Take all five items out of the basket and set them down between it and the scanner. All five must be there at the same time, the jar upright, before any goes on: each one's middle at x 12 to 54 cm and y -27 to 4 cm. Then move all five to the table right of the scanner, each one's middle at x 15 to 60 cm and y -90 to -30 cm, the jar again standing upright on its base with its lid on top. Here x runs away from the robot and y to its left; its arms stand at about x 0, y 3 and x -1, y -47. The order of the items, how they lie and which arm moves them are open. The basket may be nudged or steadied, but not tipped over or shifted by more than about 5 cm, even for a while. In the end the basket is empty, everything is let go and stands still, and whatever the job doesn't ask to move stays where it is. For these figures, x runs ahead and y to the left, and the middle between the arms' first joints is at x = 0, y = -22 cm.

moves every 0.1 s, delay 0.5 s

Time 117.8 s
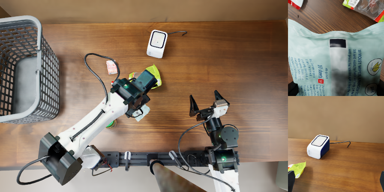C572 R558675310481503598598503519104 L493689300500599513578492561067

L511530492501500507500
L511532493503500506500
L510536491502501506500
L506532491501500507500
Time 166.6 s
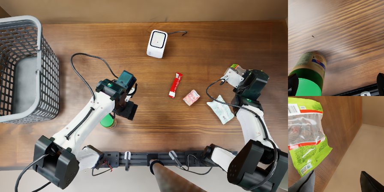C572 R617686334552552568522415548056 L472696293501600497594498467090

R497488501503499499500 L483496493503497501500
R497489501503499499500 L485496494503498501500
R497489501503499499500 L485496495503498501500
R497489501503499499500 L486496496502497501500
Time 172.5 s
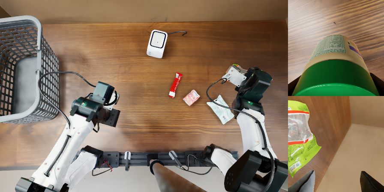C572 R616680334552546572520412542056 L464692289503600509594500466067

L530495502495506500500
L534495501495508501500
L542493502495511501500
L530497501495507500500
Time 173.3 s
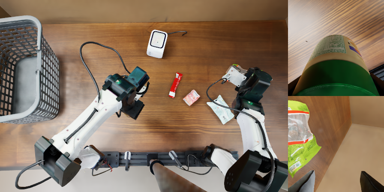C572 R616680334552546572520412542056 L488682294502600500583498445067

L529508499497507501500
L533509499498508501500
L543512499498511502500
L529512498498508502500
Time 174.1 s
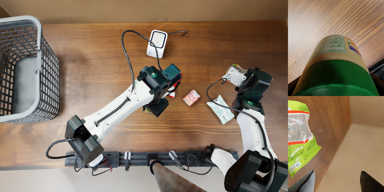C572 R616680334552546572520412542056 L511681296500600497571498430067

L526522498499509502500
L529524499501509501500
L537529499501511500500
L526525497500509501500
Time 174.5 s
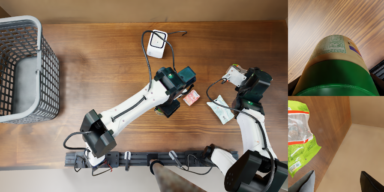C572 R616680334552546572520412542056 L521684296500600497566498425067

L522529498500508502500
L521531498501508501500
L524534498501508500500
L517532496500507502500
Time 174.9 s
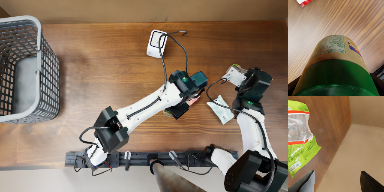C572 R616680334552546572520412542056 L530689296499600498560499420067

L509531496499505503500
L505528498500504502500
L502527498500504502500
L496529495498503504500
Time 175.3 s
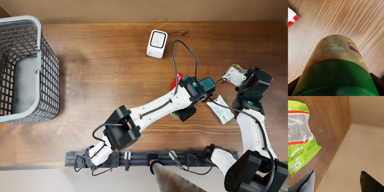C572 R616680334552546572520412542056 L538697295500600499554499416067

L494529494498503505500
L495528494498503505500
L494528494498503505500
L494529494497503505500
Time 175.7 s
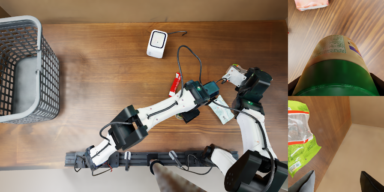C572 R616680334552546572520412542056 L542702296503600501552500415067

L494529493497503505500
L494526493497503505500
L493522493497503505500
L494519494498503505500
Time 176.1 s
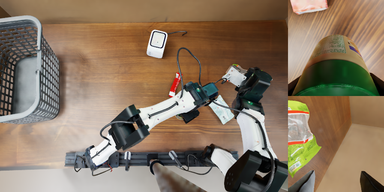C572 R616680334552546572520412542056 L542705296503600501552500415067

L494519494498503505500
L494519494498503505500
L494519494498503505500
L494516495498502504500
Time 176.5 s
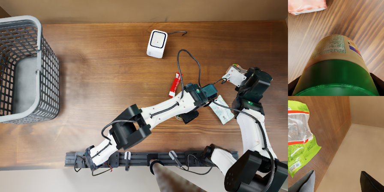C572 R616680334552546572520412542056 L542707296502600501552500414067

L496509497
L499503499
hold
hold
L500500500500500500524
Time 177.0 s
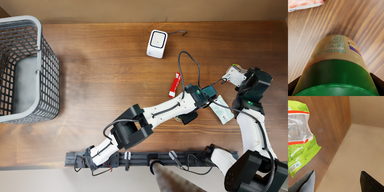C572 R616680334552546572520412542056 L541711294498600499550500413067

L500500500500500500524
L500500499500500500512
hold
hold
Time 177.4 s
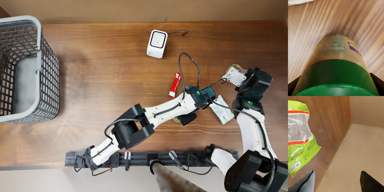C572 R616680334552546572520412542056 L541712294498600499550500413067

hold
L499492500501500498500
L499485501502500497500
L500466501504500493500
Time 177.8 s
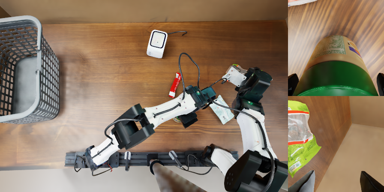C572 R616680334552546572520412542056 L541712294498600499549500413090

L503447502506500488500
L504429503508500483500
L504422503509500481500
L502427501509500482500
L501434501508500484500
L500448500506500487500
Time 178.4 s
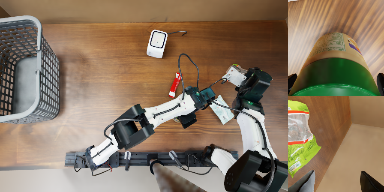C572 R616680334552546572520412542056 L540709294500600500549500413090

L500458500505500490500
L501469500504500492500
L501476500503500494500
L501479500502500495500
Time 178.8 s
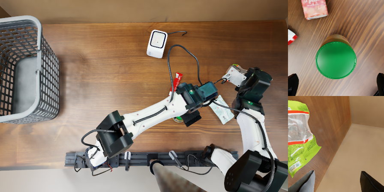C572 R616680334552546572520412542056 L542688295518598510550500413090

L501480500502500495500
L501480501502500495500
L501480500502500495500
L502482501502500495500
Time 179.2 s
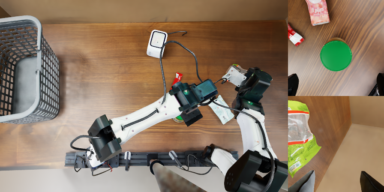C572 R616680334552546572520412542056 L541682295522597512550500413090

L502486501502500496500
L502492501
L501497500
hold
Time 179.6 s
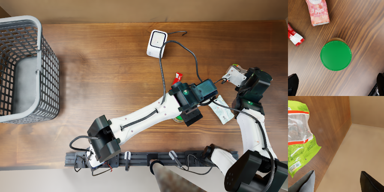C572 R616680334552546572520412542056 L541681294523596513550500413090

hold
hold
hold
hold
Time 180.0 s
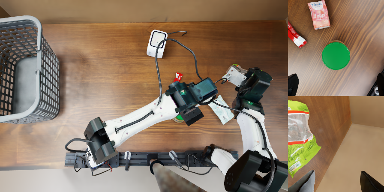C572 R616680334552546572520412542056 L542677295527595515550499413090

hold
hold
hold
hold
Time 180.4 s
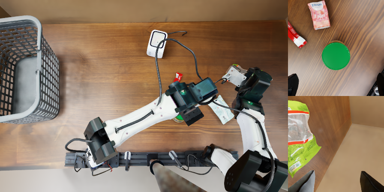C572 R616680334552546572520412542056 L542677295527595515550499413090

hold
hold
hold
hold
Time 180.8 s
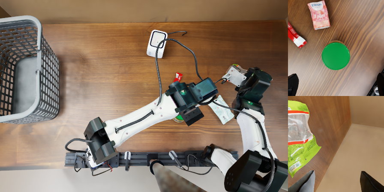C572 R616680334552546572520412542056 L542677295527595515549499413090

done
